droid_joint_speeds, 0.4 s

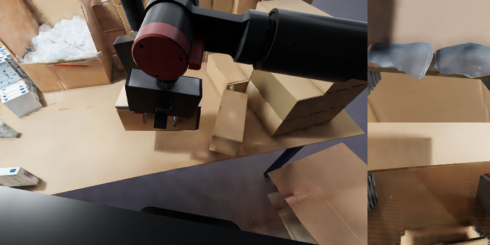R joints 21 118 5 -61 -81 -83 83, 379 114 177, 16 20 -97, -16 97 18, 70. L joints -56 96 76 -74 -9 -72 -21, 492 139 184, -5 -19 -98, -16 97 -18, 69. Torso joints 430. Base. Head 10 52. Camera 105 9 539, 61 9 -79, 16 -99 1

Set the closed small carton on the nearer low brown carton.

[0.00, 0.00, 0.00, -0.01, 0.00, 0.00, 0.00, 0.01, 0.00, 0.00, 0.00, 0.01, 0.00, 0.00, 0.00, 0.00, 0.000, 0.014, -0.050, 0.014, 0.00, 0.00]
